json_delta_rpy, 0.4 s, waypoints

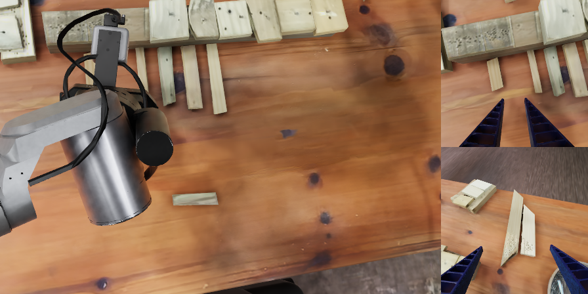R 533 -321 189, 76 21 -61, 27 -96 1, 103. L 382 155 45, 46 -9 -88, -20 -98 -1, 33. Camera 186 162 844, 12 -18 -98, -15 -97 16

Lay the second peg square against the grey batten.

{"left": {"position": {"x": -90.2, "y": -53.9, "z": -0.5}, "rotation": {"roll": 0.6, "pitch": 1.0, "yaw": -25.5}, "grip": 0.33}}
